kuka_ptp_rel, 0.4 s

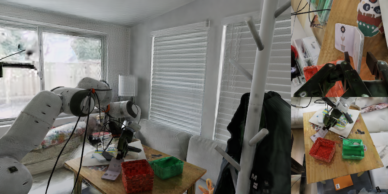R joints 16 37 3 -79 -16 66 73, 492 92 52, -63 -46 -63, 50 38 -78, 34. Camera -9 -703 519, 63 76 -14, 77 -63 4

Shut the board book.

PTP_REL {A1 -0.12, A2 0.26, A3 0.08, A4 0.28, A5 0.12, A6 -0.21, A7 0.01}
GRIP(0.0)
